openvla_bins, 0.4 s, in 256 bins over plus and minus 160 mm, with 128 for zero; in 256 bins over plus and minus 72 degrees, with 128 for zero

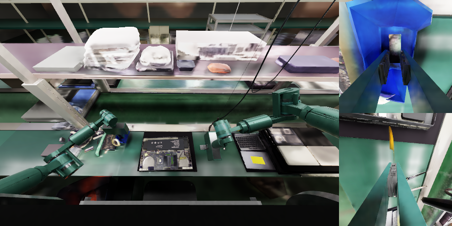R 242 240 741, -1 41 91, -3 -91 41, 2. L -377 186 873, 0 61 79, 100 -1 1, 18. Base. Camera 821, 0 -64 -77

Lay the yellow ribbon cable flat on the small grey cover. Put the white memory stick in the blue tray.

210 137 122 106 128 129 0 128 132 133 128 128 128 105 128 128 128
